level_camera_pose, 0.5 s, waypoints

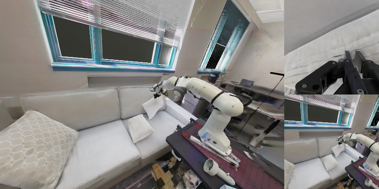R 306 653 1270, -22 88 41, 93 7 35, 9. Camera 946, 6 44 90, 99 -14 0
R577663567478588541593507535009

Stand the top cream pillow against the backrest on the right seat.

R584667569480587544595505532008
